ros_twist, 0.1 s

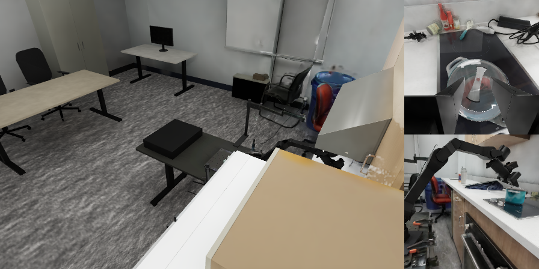R 559 211 305, 79 3 -62, 4 -100 0, 40. Camera 915 -1301 1473, -64 54 -55, 64 77 0

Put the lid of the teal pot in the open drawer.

twist: {linear: {x: -0.001, y: 0.000, z: 0.008}, angular: {x: 0.00, y: 0.00, z: 0.00}}
gripper: {position: 0.000}
